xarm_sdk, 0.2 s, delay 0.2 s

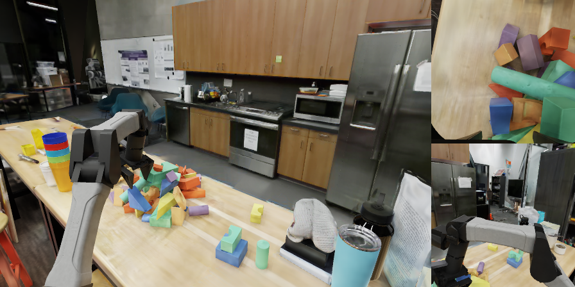R 425 212 140, 6 36 -93, 100 -5 5, 68. Camera -136 -382 556, 85 42 -33, 45 -89 1
arm.set_servo_cartesian([424.6, 212.1, 140.1, 177.1, -21.3, 88.3])
arm.set_gripper_position(780)

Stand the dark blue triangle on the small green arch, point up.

arm.set_servo_cartesian([417.1, 219.4, 145.9, 177.9, -22.2, 90.3])
arm.set_gripper_position(782)
